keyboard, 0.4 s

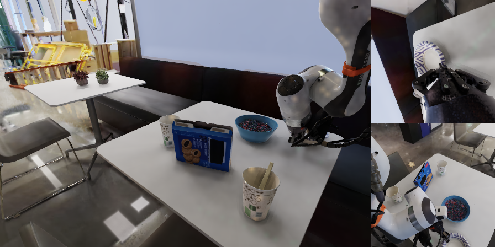R 455 430 730, 47 77 43, -56 64 -52, 9. Camera 456, -1 43 90, 100 2 0

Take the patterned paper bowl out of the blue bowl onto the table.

> d1
